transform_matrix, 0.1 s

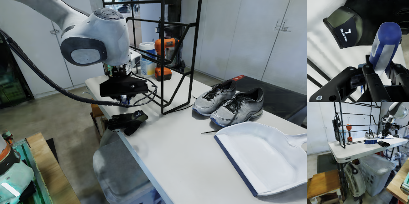R 445 -101 98, 20 27 -94, -82 58 -1, 24. Camera 144 -593 440, 58 62 -53, 72 -70 -2
matrix: -0.540 -0.817 0.204 0.445 -0.771 0.577 0.269 -0.101 -0.337 -0.012 -0.941 0.098; gripper: 0.024

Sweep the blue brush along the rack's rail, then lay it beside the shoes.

matrix: -0.595 -0.773 0.220 0.427 -0.726 0.634 0.267 -0.070 -0.346 -0.001 -0.938 0.140; gripper: 0.000
